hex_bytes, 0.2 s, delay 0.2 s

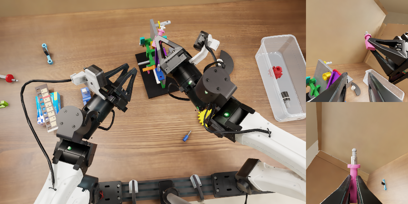R 15 513 364, -56 -9 82, 34 88 33, 8. L -64 554 305, 60 -16 78, 69 -37 -62, 28. Camera 891, -1 93 37, 100 1 0

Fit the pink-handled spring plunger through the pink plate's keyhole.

7CB8188197B391B907FFF8767CE83B7BA7FF645B11
